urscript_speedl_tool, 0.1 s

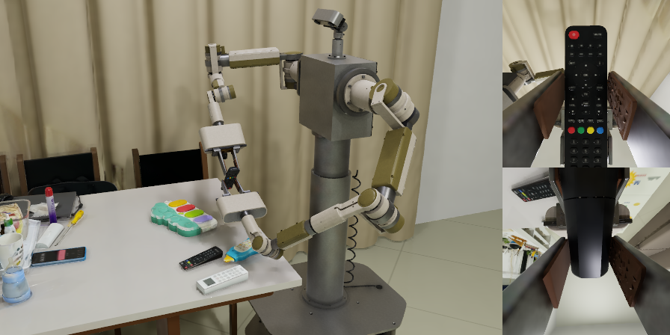R -68 611 1652, 26 69 -67, 94 -2 34, 37. L -75 671 1674, -33 -31 89, -94 2 -35, 40. Camera 871, 0 34 94, 100 0 0

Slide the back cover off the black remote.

speedl(in_tool([0.000, 0.000, 0.000, 0.00, 0.00, 0.00]), a=5) # right
rq_move(153) # right
speedl(in_tool([-0.002, -0.018, 0.008, 0.04, 0.01, 0.00]), a=5) # left
rq_move(255) # left
